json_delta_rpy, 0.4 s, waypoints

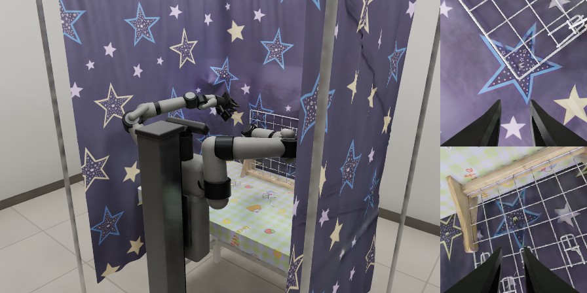R 516 -66 237, 70 -11 -70, 38 89 24, 21. L 590 135 398, 84 -40 -36, -5 61 -79, 27. Base. Camera -954 -838 857, 77 53 -34, 57 -82 0

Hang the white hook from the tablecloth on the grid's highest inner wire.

{"right": {"position": {"x": 5.7, "y": 63.5, "z": -82.4}, "rotation": {"roll": 14.4, "pitch": 20.0, "yaw": -5.6}, "grip": 0.25}, "left": {"position": {"x": -36.4, "y": 29.1, "z": 10.4}, "rotation": {"roll": 22.3, "pitch": 1.9, "yaw": -14.1}}}
